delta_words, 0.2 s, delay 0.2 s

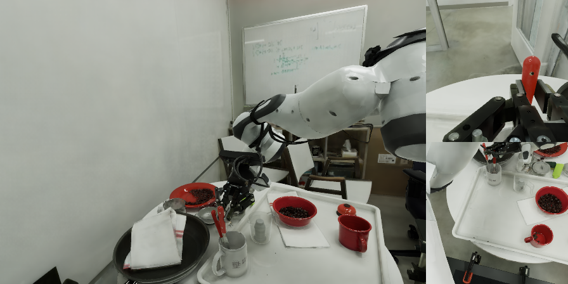R 6 338 496, -46 37 -80, -87 1 50, 15. Camera 534, -2 25 97, 100 7 0

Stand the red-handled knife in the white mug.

R right 1 down 7 near 1 tipaway 1 ccw 1 close 15
